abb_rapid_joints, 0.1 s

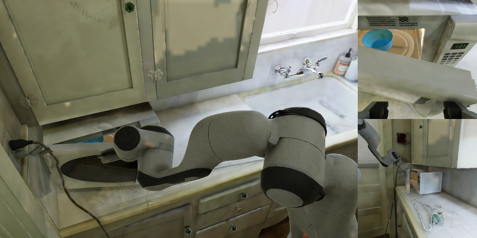R joints 73 17 -48 -118 -26 147 114, 591 259 259, 50 -23 -84, -37 -93 4, 56. Camera -38 544 1033, 57 -47 -67, -63 -77 0
MoveAbsJ [73.2,17.2,-48.3,-117.8,-25.8,147.4,114.3], vmax, fine, tool0;
g_MoveTo 56.0;

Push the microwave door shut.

MoveAbsJ [65.3,20.1,-44.3,-113.3,-18.6,146.5,109.7], vmax, fine, tool0;
g_MoveTo 57.2;
